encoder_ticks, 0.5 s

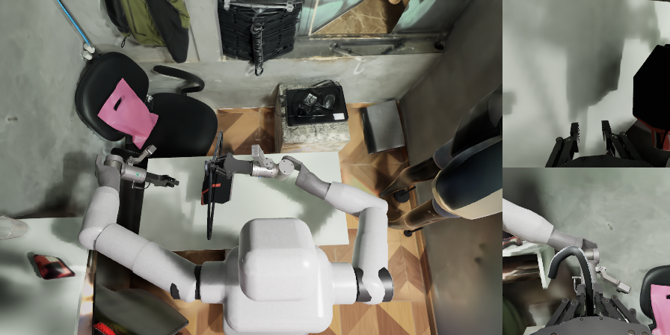R joints 53 21 -78 -85 63 -17 28, 373 207 327, 1 97 24, 100 0 -3, 11. L joints -89 64 128 -54 -85 58 -68, 375 400 86, -1 -69 -73, 5 -73 69, 30. Camera 15 54 1277, 34 2 -94, 1 -100 -2
2650,2286,1157,1081,2770,1858,2365,11,1041,2780,3501,1429,1076,2709,1270,30

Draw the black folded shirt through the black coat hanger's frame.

2636,2401,1146,1026,2769,1870,2394,0,1041,2780,3501,1429,1076,2709,1270,30
